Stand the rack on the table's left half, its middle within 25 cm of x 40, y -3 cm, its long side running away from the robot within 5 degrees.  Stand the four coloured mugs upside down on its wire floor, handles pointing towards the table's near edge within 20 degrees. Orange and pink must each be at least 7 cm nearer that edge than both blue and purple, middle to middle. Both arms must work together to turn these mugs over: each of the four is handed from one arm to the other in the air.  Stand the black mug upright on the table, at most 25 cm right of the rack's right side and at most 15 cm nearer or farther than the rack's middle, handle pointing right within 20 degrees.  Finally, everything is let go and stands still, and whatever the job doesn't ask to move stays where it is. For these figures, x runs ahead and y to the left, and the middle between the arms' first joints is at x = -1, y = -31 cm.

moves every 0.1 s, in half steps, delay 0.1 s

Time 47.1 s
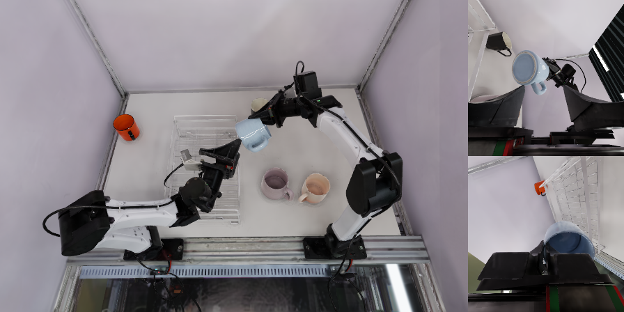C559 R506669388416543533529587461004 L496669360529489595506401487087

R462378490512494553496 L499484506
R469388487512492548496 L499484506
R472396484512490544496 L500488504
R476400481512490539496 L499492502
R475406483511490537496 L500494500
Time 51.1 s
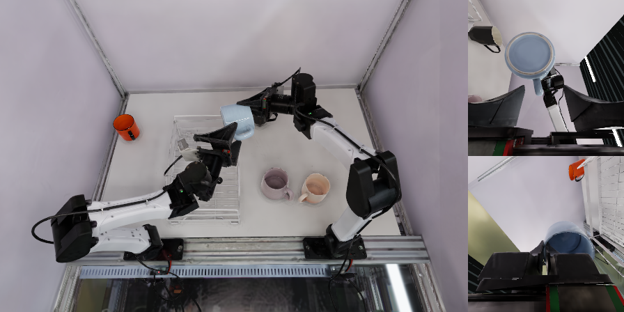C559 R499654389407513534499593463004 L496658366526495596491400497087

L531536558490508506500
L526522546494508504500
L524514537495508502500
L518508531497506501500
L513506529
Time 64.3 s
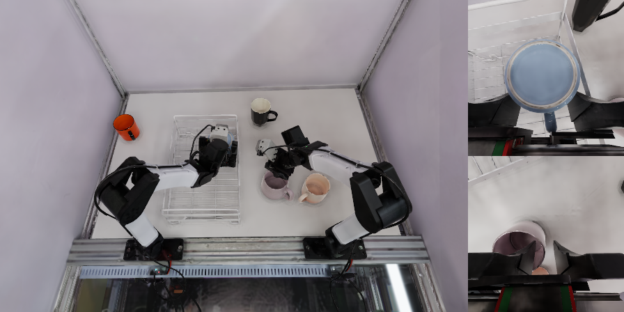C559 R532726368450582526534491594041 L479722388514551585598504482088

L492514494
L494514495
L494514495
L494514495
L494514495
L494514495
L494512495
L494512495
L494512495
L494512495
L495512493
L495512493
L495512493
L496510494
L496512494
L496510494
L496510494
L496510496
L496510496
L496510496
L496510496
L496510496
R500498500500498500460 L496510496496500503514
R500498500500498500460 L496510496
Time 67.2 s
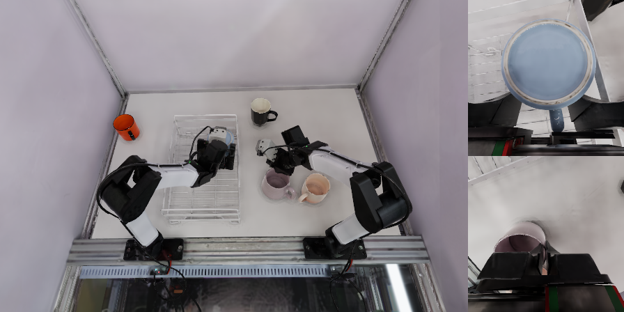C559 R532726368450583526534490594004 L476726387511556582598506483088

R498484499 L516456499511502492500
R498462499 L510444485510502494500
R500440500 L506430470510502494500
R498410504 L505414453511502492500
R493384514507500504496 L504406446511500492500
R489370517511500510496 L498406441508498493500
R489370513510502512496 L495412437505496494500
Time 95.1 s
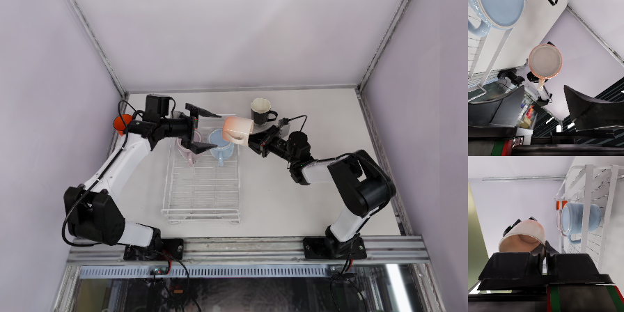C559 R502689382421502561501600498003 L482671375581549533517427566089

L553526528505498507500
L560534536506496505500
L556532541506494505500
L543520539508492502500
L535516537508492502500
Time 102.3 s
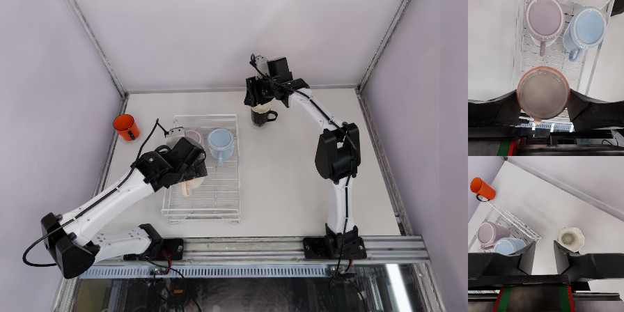C559 R509691428442557557578520560042 L454696353494577564598494517084

R524574523503492448500 L471518514516494517490
R525576512499496457500 L477506515515494514490
R524574505496498467500 L479498512513496513490
R520568505498498472500 L477496511511496514490
R513564506498498477500 L476498508509496513490
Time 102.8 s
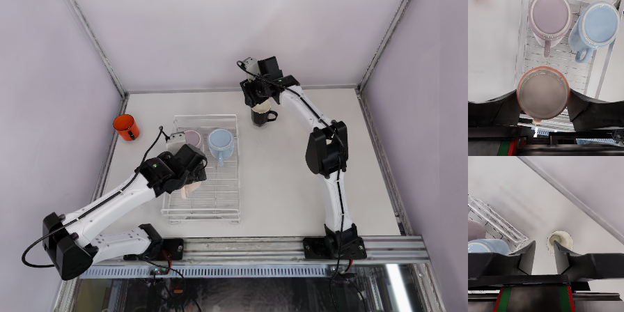C559 R510697433452565559577499563042 L453700353491574566598497517084

R510560503496498480500 L474500507508494515490
R508564502495498482500 L475500505507494513490
R508566502495500484500 L480500504506496510490
R508568502494500486500 L487498503504498506490
R507572499493500487500 L493498501
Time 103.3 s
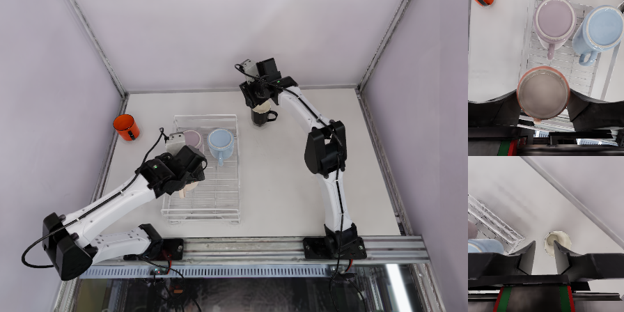C559 R510699434455566560577494564042 L450700354486571569598501519084

R508572497493500487500
R510572494491500487500
R509564496491500487500
R509556496493500487500
R509556496493500487500
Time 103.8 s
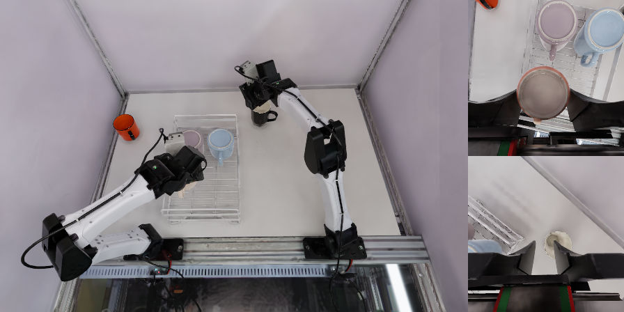C559 R510701434455566560577494564042 L449700354485571569598502519084

R509556496493500487500
R507554495492500489500
R505542494493500492500
R504522496496500496500
hold
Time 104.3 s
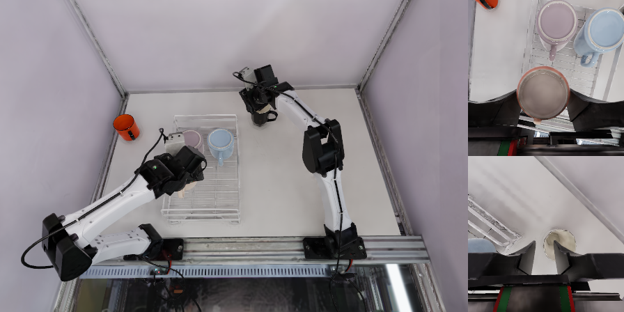C559 R511709434459570558576492564042 L449700354485571569598502519084

R501490498
R501490498
R501490498
R501490498
R501490498
R501490498
R501492498
R501490498
R500492500
R501506498 L500504500506500501490
R504520497502502501500 L500508500511498501490
R505544498502504501500 L500520500521498504490
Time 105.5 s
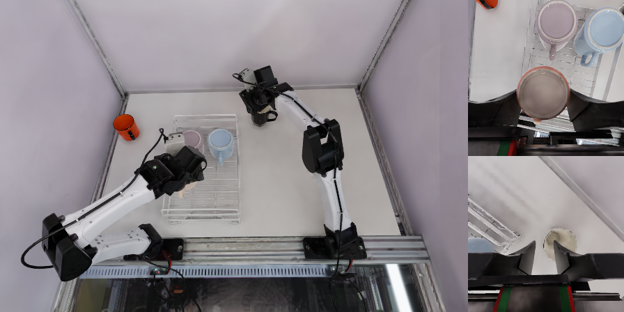C559 R512711433459571557576492564042 L450700354486570570598502518084

R504558500504506502500 L496528504531494504490
R500534509509504504500 L493540510532492503490
R496508516513504506500 L492540516529490501490
R496494518513504506500 L496532522523488498490
R496486516511504505500 L500524522520490496490
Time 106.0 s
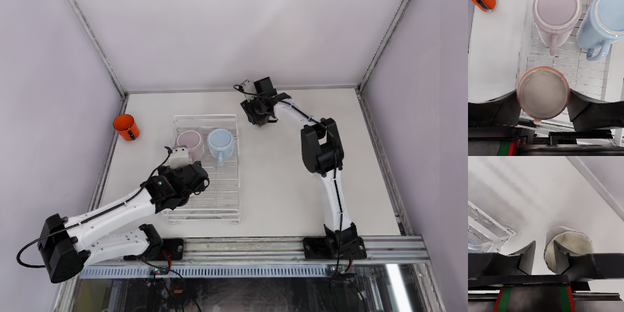C559 R513722432460573556576492564042 L449710352485563576599505516084

R498486513506504505500 L501518521516490495490
R498488508504504504500 L501518516513492497490
R499488506504504504500 L497516514510492498490
R499488506504504504500 L496516512509492500490
R499488506504504504500 L495514511509492500490
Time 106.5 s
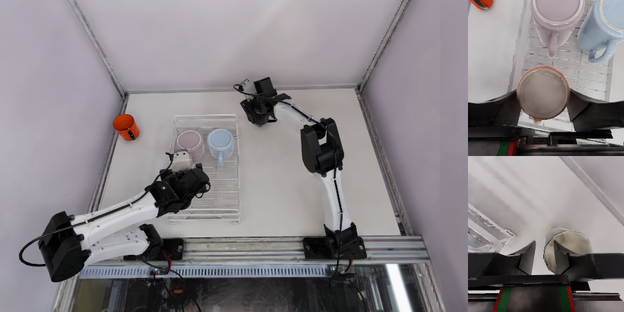C559 R512721433460572557576492564042 L450715353486561578599502516084

R500490504503504504500 L495516511509492500490
R501490503 L495516511509492500490
R502492501 L494510508506492501490
R502492501 L494504508506492501490
R502492501 L494498508506494501490
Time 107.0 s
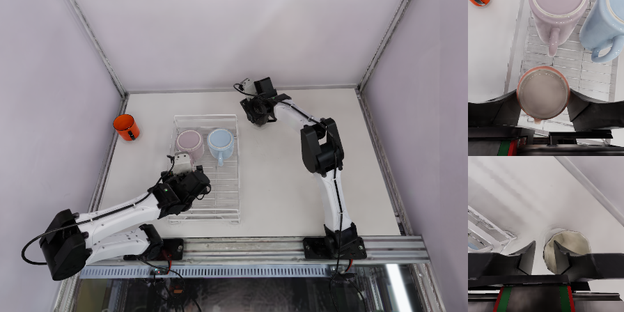C559 R512721433460571558577493563042 L450717353485560579599502517084

R500494500 L494498508506494501490
L494498508506494501490
L492500507506494501490
L493500505505494503490
L494502504504494502490
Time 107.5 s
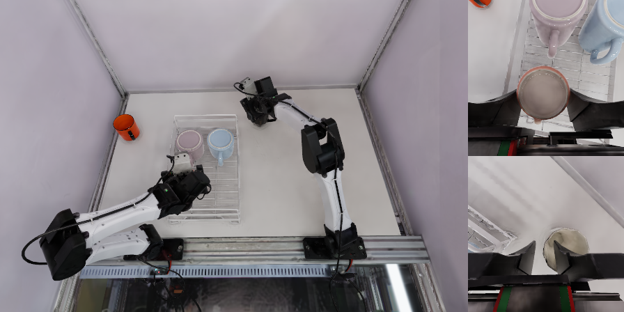C559 R512720433459570559578492563042 L449717354485559580598501518084

L496500503
hold
hold
hold
hold
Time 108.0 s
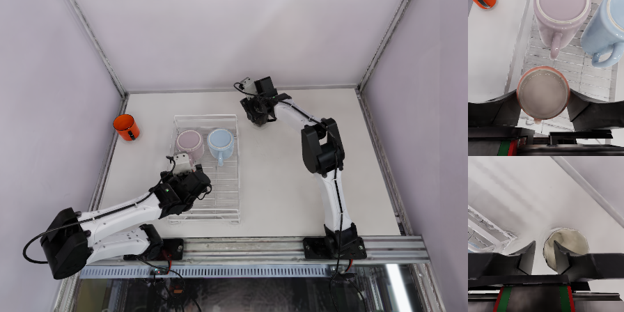C559 R512720433459570559578492563042 L449717354483557580598501520084

R500502500500500500460 L499500497499502502514
R500502500500500500460 L498500499499502502505
R500502500500500500471 L498500499499502502505
R501504498500498500493
R501504498501498498493 L502504496
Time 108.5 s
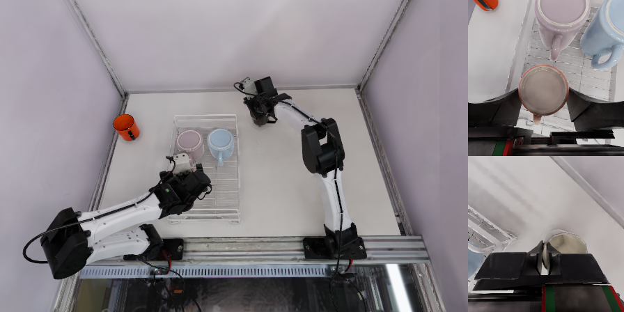C559 R512720433459570559578492563007 L449717355482556581598501521088

R500504500501498498493 L502506496
R498494499 L501498494
R498484499 L502490492
R500462500 L504470488
R501440498 L505450485
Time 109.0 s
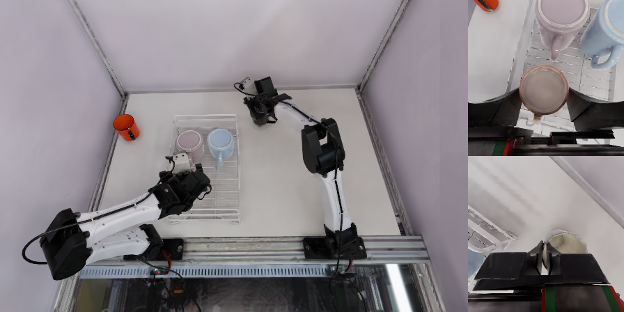C559 R512720433459570559578492562007 L449716354482556581598501521088

R504422484500496500493 L505426480
R503404477504492502493 L501416476
R505400458511484505493 L494420477
R505400440514476507493 L487426480494496504500
R503410441517476506493 L480448481495496506500
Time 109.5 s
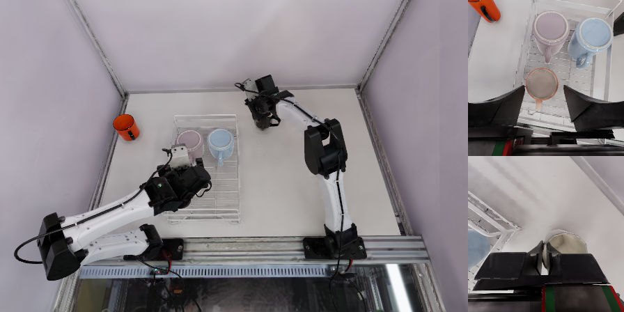C559 R515717425460576552576495565007 L452701353486556582598498518088

R499426444519472507493 L471462495492498507460
R498444445519470507493 L466472505492500507460
R501462436516468508493 L462470517490500506465
R500462433518466509493 L456474534488504505492
R495452437521466511493 L455480547485510504495
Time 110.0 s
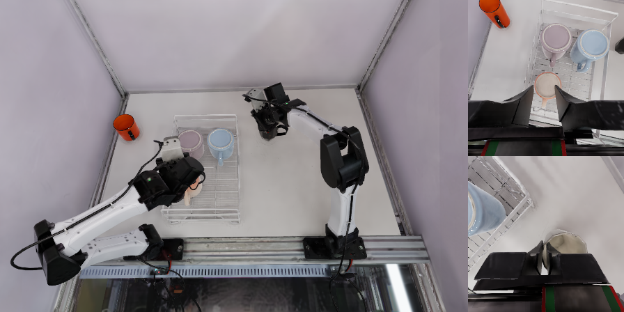C559 R520714405454577543566498575007 L446693354482557580598501521043

R494446441523464512493 L455488556486516502500
R493446443523464512493 L464488565487522500500
R494452441523464512493 L472486573488526496500
R494462437521464511493 L476484580491528496500
R493470438519464512493 L476486584492528494500
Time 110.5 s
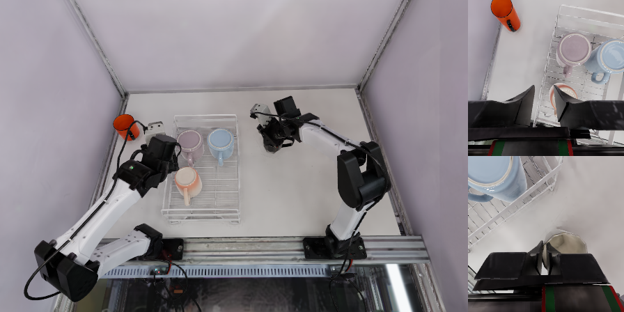C559 R523712388446575537553497584007 L432692365480565574597505522042

R493474443517466511493 L475490586494530495500
R491476446517466511493 L473490587494528495500
R489488459515470510493 L470486588496528494500
R486496469515474510493 L469486590498526495500
R484504479513478509493 L464490590498526495500
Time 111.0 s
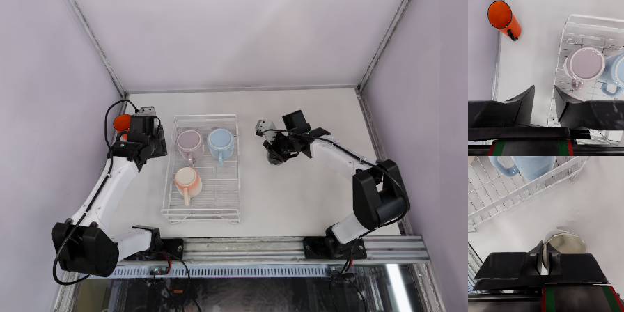C559 R526714374440574530542497591007 L422695379485572568599507515042

R480498495513482509493 L482488567501522494500
R479494507515484510493 L480490568503522495500
R473490518516486512493 L474492570501520494500
R472498520516488512493 L459496582501518494500
R475494519514490512493 L469496567501514494500
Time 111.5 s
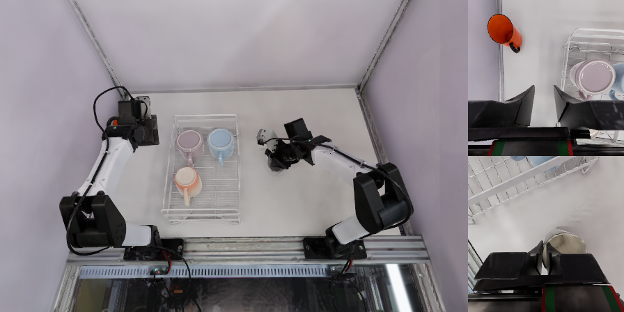C559 R527718371439575528538497592007 L415696389490575565599507508042

R475490519514490512493 L472502564501516494500
R474486521513490511493 L472500566501518494500
R474486521513490511493 L457502582501518494500
R475486519511490510493 L464506563498514495500
R478488518511490510493 L469512558496516494500
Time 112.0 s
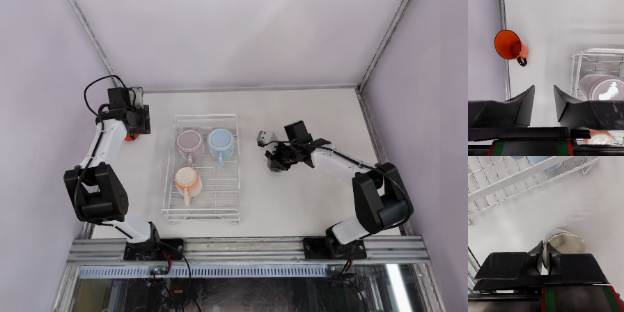C559 R527720371438573529538495592007 L404700402492578562600507504042

R477488515509490509493 L469512558496518494500
R479488516510490507493 L458514571495518493500
R478486518510490507493 L464516554495514493500
R479486516510490507493 L467524548492514494500
R479486516508492506493 L468526547490514493500
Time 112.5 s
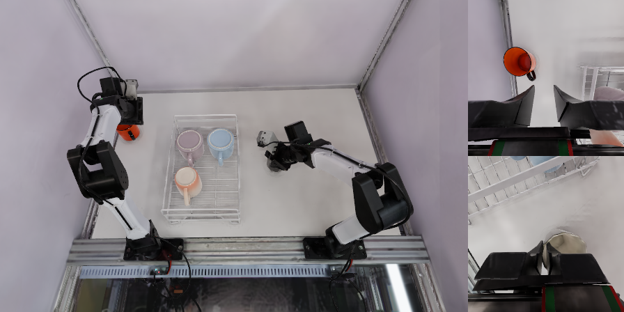C559 R526720371438573529537495593007 L397703413495580560600507499042

R482490513506494505493 L462524559493516492500
R488492512504496504493 L465524548493512492500
R493490510 L473532531493512492500
R496490509 L484528523494512490500
R498490508 L488522525496512491500
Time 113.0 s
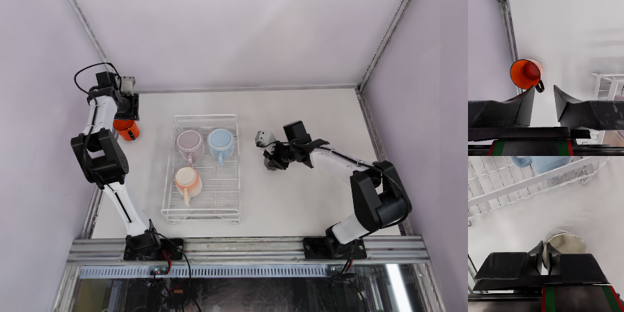C559 R524719372435570528534493594007 L389708422496583556600508495042

R498490508 L488520523498510490500
R499492506 L489520517498508490500
R500494504 L494518513498508490500
L497510510498508490500
L498510508500506491500
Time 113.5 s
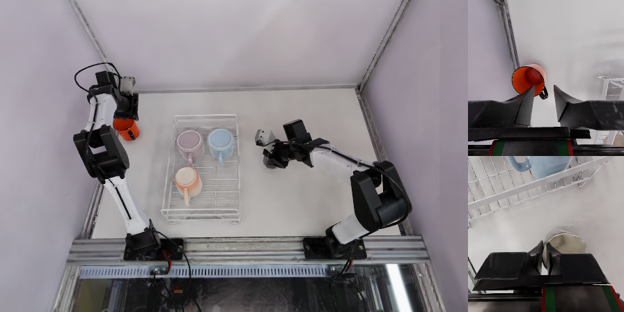C559 R524718373434569529534492594007 L386712426498584554599508492042

L499514506500506491500
L499518506500506491500
L498520508500506491500
L498516508501506489500
L499508506503504490500
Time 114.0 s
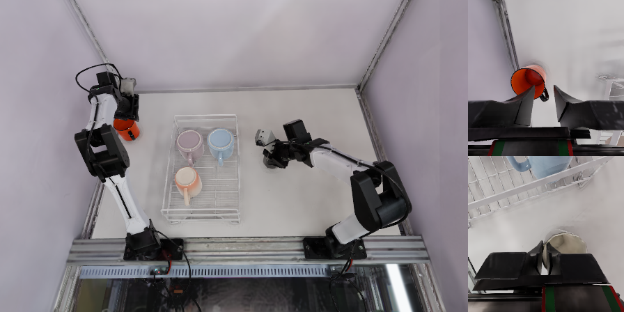C559 R524718373434569529534492594007 L386715426498585552599507491042

L498500508504504491500
L500498509504504491500
L501498507504504491500
L501498507504504493500
L502500505503504495500
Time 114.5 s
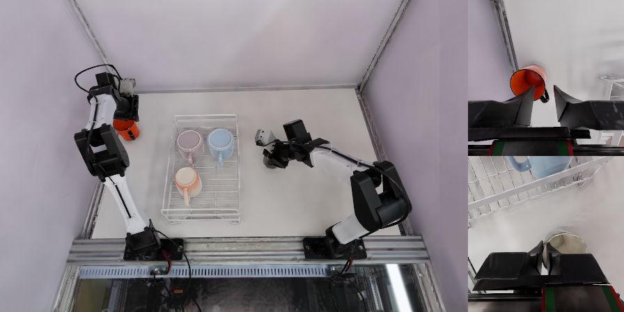C559 R524718373434569529534492594007 L386715427500585553599505491042

L503502504
L504502502
hold
hold
hold
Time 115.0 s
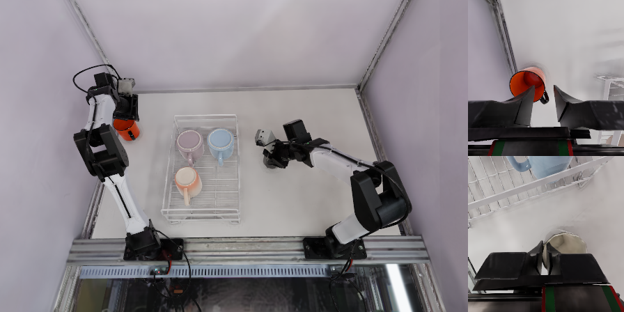C559 R524718373434569529534492594007 L386715428503584554599503489042

hold
L499508497
L497514496500498500500
L496530496500496500500
L497544492
L496550489497494501500
L495534493
L495524497
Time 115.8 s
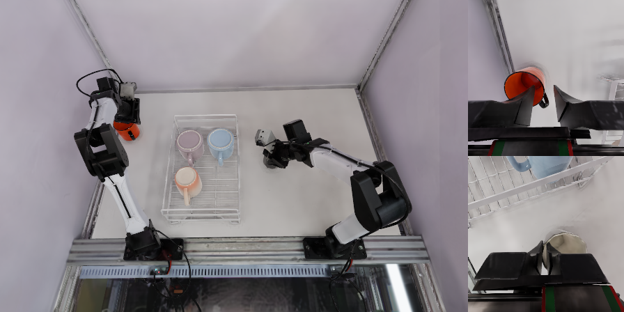C559 R524718373434569529534492594007 L386721427503584554599503489042

L495522497
L496528494
L496530491
L495528493
L495526493
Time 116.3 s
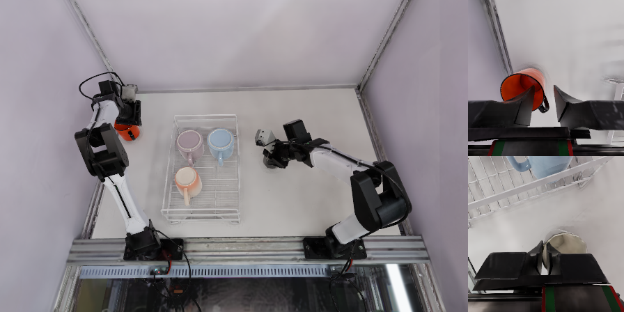C559 R524718373434569529534492594007 L386723427503584555599504489042

L496528491497494501500
L496528489496494500500
L496524489496494500500
L496520491496494500500
L496518489496494500500
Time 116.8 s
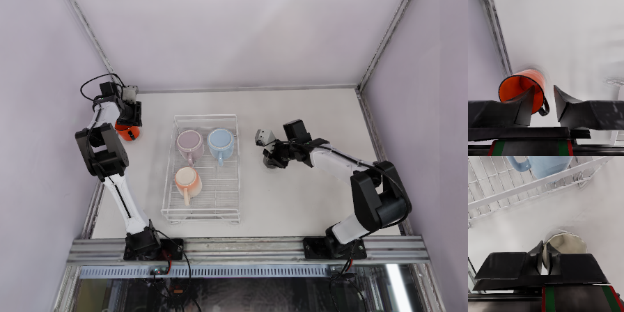C559 R524718373434569529534492594007 L386725428503583556599504489042

L496518489496494500500
L496516489496494500500
L496514489496494500500
L497510492
L497504496
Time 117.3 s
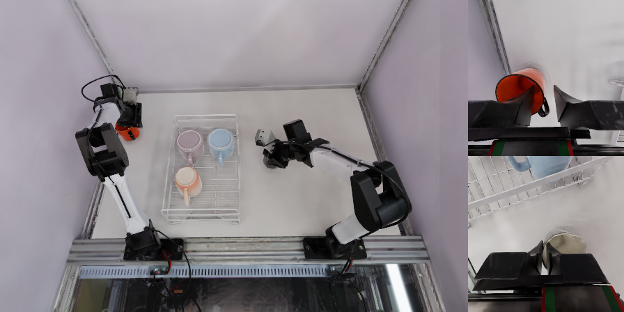C559 R524718373434569530534492594007 L386727427502584554599504491042

hold
hold
hold
hold
R500500500500500500535 L500498500500502500460
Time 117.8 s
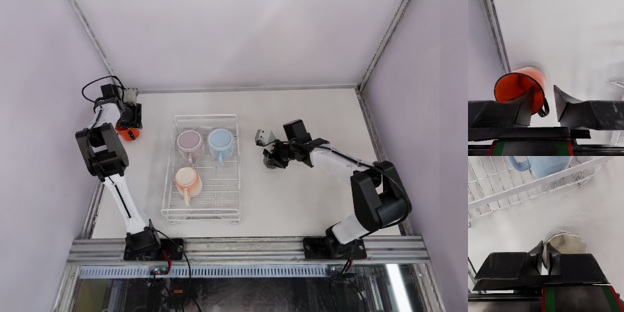C559 R524718373434570529534492594007 L386727426501584554600504492042

R500500500500500500535 L500498500500502500460
R500500500500500500530 L500498500500502500472
R501504498
R502506496
R502506496
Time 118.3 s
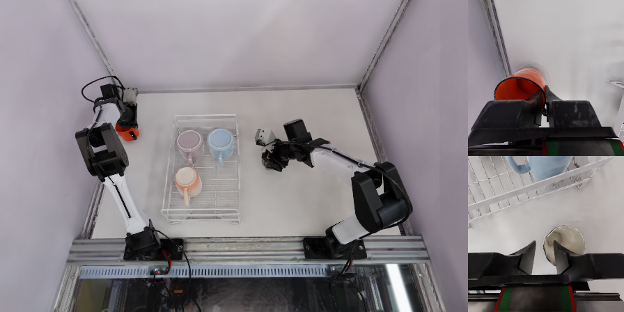C559 R524717374434569530534491594041 L385727426501584554600504492005

R502506496
R502498496 L503494495
R502490496 L504486491
R502468496 L508470479
R502448496 L511452470
R503426495 L524428456500500496496
R503416490 L536402446502500492496
R506422483488504501500 L554374451507498481496
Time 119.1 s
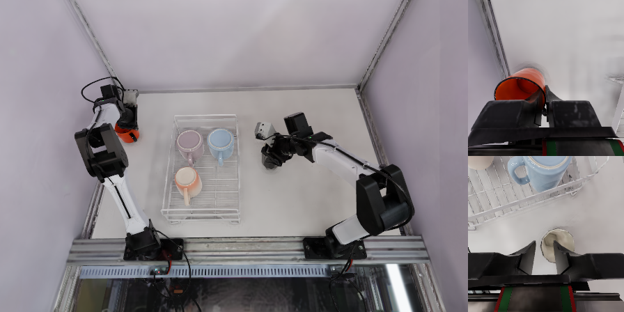C559 R522706376433567533534489593041 L387726421503587549600501492005

R507434477481508502500 L568350462516498472496
R509466473479508501540 L556370481521498477496
R505480471473512505540 L564382483520500472496
R503486472470516507535 L571394484518500469496
R501480476471520510508 L577404480515500465496
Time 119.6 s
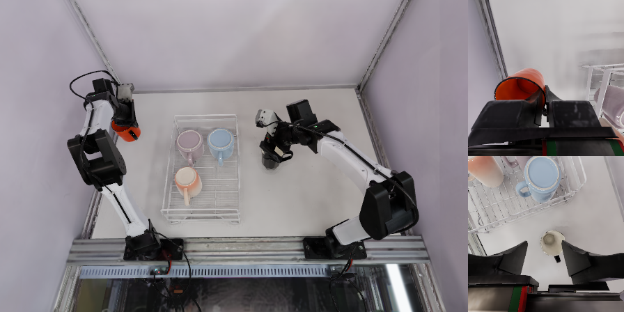C559 R522696376433567532537493592081 L394711416511584553599490494005

R498472481469524514505 L583396476516500463496
R496474480467526517500 L586386476518498460496
R497476483467524517500 L585388477519500462496
R495474482466526519500 L592386476520500461496
R495472482466526519500 L597388475519502458496
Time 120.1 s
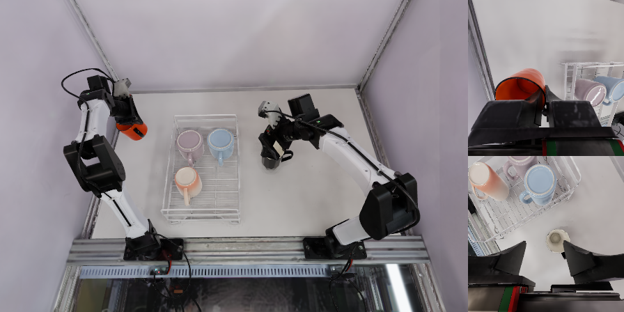C559 R522690375433566533549507587087 L403701412524579556596472499005

R495474482467524517500 L596396474518504460496
R495474482466526519500 L600394474519504458496
R495472482463528520500 L601392472520504456496
R495476482466526519500 L595396476519504458496
R493472483466526519500 L598390477522504455496
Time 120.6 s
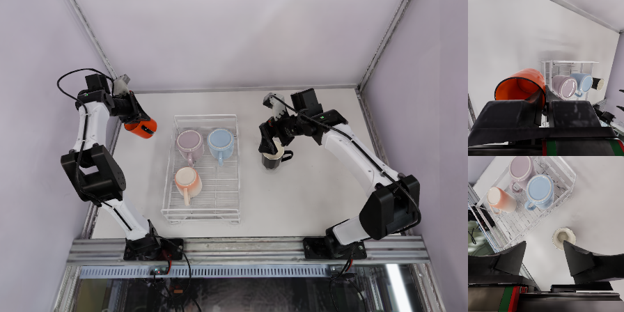C559 R521684374431564535562526575087 L416689406538571559587451501005

R493470483466526519500 L599388480525504454496
R495472484469524518500 L593394479523504458496
R494470486466526519500 L596388478526504457496
R495470484465528521500 L597384479528504453496
R496470485469526518500 L590394480528506458496
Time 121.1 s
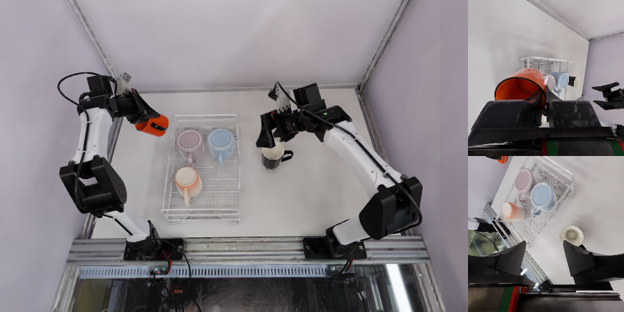C559 R520679373431563536568540562087 L427681403548561563577436503005

R494470486466526519500 L594390477527506455496
R494466486465528521500 L597386476528506453496
R495468487469524518500 L587396478528506458496
R495468487468526520500 L591390474529506454496
R496466485465528521500 L594386473530506453496
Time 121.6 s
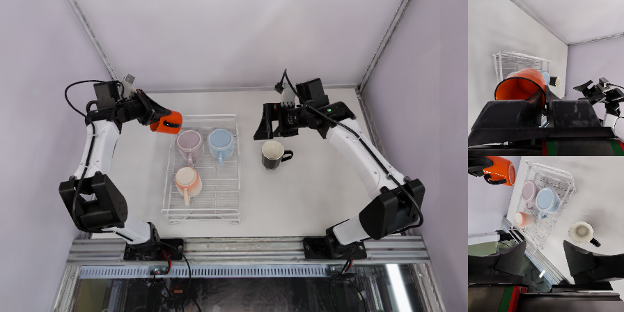C559 R518672373430561538572556542087 L441672399558545568559419503005

R495470487469526518500 L584394475529506459496
R495464487468528520500 L588392470531508455496
R495462487467530522500 L591388469533506452496
R497468487471526517500 L577398471530504457496
R497464487469528518500 L583396468531504455496
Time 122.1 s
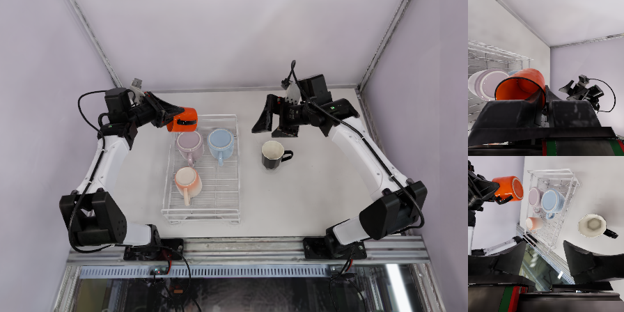C559 R517667372430559540570568521087 L455666394565528570539408501005

R497460487468530520500 L580390468535498452496
R498468490471526517500 L564400474534496459496
R498468490469530518500 L571400468534496454496
R498466490466532519500 L571396470534494450496
R500470491471528514500 L558402473533494456496
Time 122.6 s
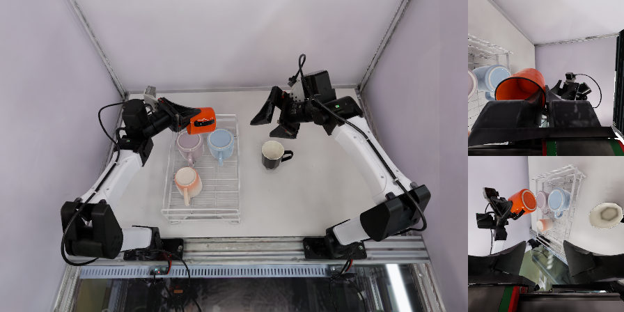C559 R516661371430558541564576503087 L467663390568514572522402498005

R500466491470530516500 L564404465534494450496
R500466491467534517500 L563402464538490445496
R499472493471530514500 L549406469538490450496
R498474495471530513500 L549414464536492451496
R496478494474526512500 L533416474535490452496
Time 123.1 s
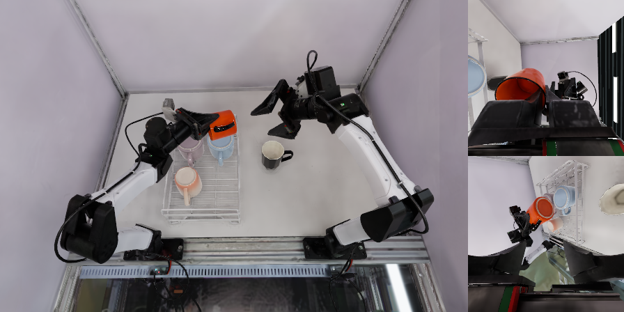C559 R516654371431557545555581480087 L483663385568498573503400495005

R494482495474524512500 L527426478532488453496
R496488496478520509500 L521430477529492459496
R488496501480518508500 L514426476530494461496
R484502505483516507500 L505422476531494464496
R480508508484514505500 L503422477530494466496
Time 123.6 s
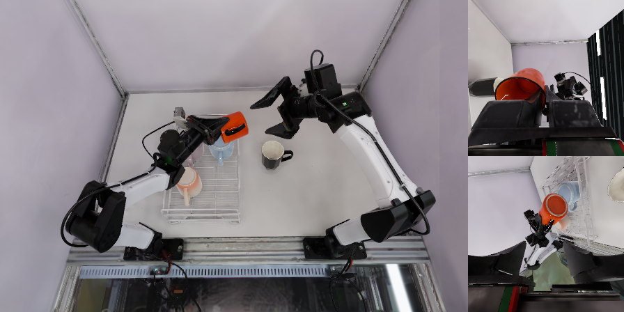C559 R514650371432557546546582466087 L489665384564488576491401491005

R483508512487512505500 L502426474529498470496
R485512517492510503500 L499424475527498473496
R484516519495508502500 L495422475526500475496
R482520522496506500500 L493424474525500477496
R482524522 L495426475522502478496
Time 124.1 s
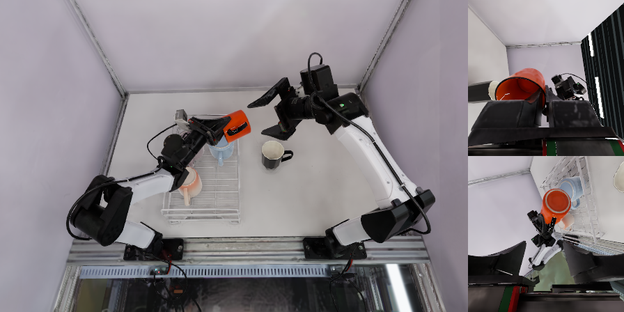C559 R512649371433557547542582460087 L490665384561482577486402487005

R485526522495504497500 L495432475521502479496
R488526519495504497500 L495436478521502481496
R492522516 L495444479519502485496
R493520514 L492454485515500487496
R494520513 L492464489513500493496
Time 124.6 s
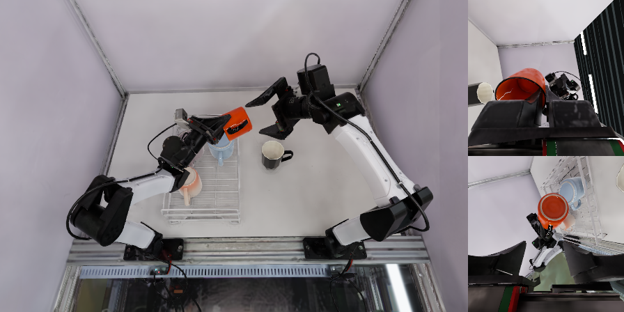C559 R511650372433558547541581459087 L491660382560474576480403483005

R494520513 L495474493509500496496
R495520511 L496484494
R496518509 L499492497
R498514504
R500510500 L502504501
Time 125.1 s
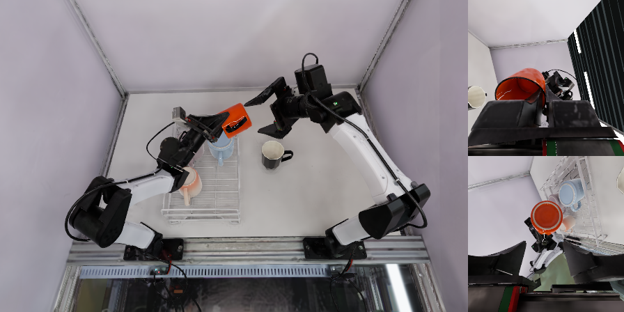C559 R510652374434558547541581458087 L490655381559468574477405478005

R501508498 L502504501
R501504498 L501504503
L501504503
L501504503
L501504503
L501504503
L501504503
L501504503
R496504503496496500500 L501504503
